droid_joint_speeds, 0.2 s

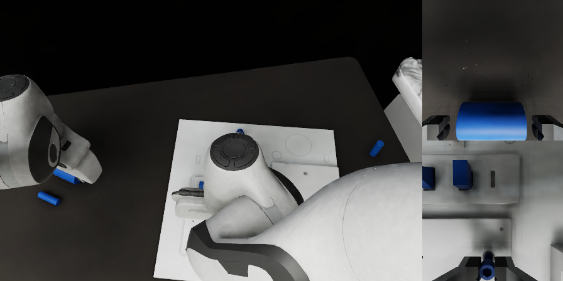R joints 11 3 13 -150 -2 153 86, 400 -70 37, 1 0 -100, -27 -96 -1, 12. L joints 7 22 -7 -121 4 143 78, 583 259 34, 1 0 -100, -58 -82 -1, 75. Camera 143 7 765, 53 -9 -85, -18 -98 0

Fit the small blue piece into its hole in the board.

[0.00, 0.00, 0.00, 0.00, 0.00, 0.00, 0.00, 1.00, 0.00, 0.00, 0.00, 0.00, 0.00, 0.00, 0.00, 0.02]
